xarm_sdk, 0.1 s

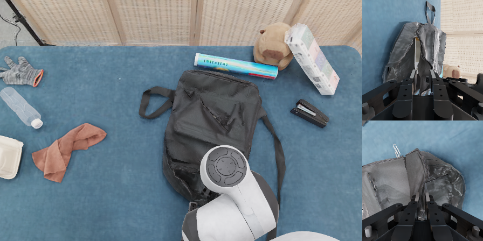R 292 -80 103, 11 -7 -99, -86 49 -13, 7. L 192 -16 120, 91 -9 -41, 41 -4 91, 22. Camera 160 13 884, 36 2 -93, 5 -100 0
right.set_servo_cartesian([292.1, -80.1, 102.7, -172.5, -0.2, -119.5])
right.set_gripper_position(74)
left.set_servo_cartesian([192.0, -15.7, 120.0, 114.0, 0.0, 84.4])
left.set_gripper_position(216)

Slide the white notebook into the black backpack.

right.set_servo_cartesian([294.2, -79.8, 95.6, -172.3, -0.5, -120.0])
right.set_gripper_position(227)
left.set_servo_cartesian([191.2, -17.4, 119.2, 114.2, 0.1, 84.3])
left.set_gripper_position(215)
